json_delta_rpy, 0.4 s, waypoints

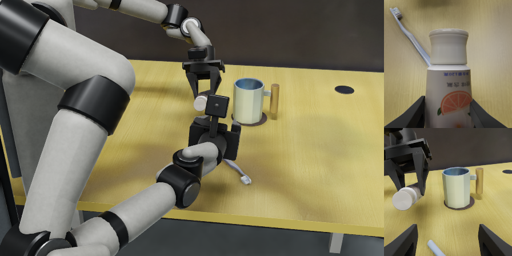R 363 -1 149, 60 80 2, 80 -60 -8, 52. L 401 171 116, -26 -62 -74, -85 51 -13, 35. Camera -72 -852 685, 34 80 -50, 92 -39 0

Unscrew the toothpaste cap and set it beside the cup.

{"right": {"position": {"x": -25.7, "y": 63.3, "z": 9.0}, "rotation": {"roll": 16.8, "pitch": 14.8, "yaw": -3.8}, "grip": 0.57}, "left": {"position": {"x": 2.9, "y": -3.5, "z": 5.0}, "rotation": {"roll": -1.3, "pitch": -0.5, "yaw": -0.5}, "grip": 0.00}}
